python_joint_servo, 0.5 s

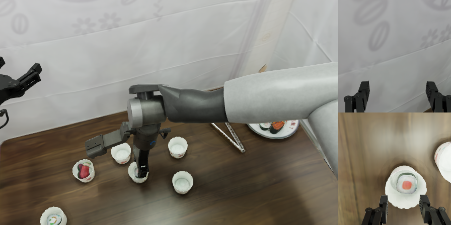R joints 101 5 -117 -73 69 52 36, 440 42 80, 2 17 -99, 100 -10 0, 41. L joints -37 36 -2 -105 -40 57 -26, 574 212 416, 82 -56 -14, -56 -83 0, 72. Camera 123 74 801, 52 -20 -83, -36 -93 0
right.servo_j([1.762, 0.080, -2.039, -1.280, 1.207, 0.907, 0.629])
right.gripper.move(0.041)
left.servo_j([-0.645, 0.625, -0.035, -1.838, -0.690, 0.994, -0.453])
left.gripper.move(0.072)

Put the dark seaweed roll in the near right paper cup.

right.servo_j([1.856, 0.245, -2.091, -1.403, 1.165, 0.872, 0.708])
right.gripper.move(0.040)
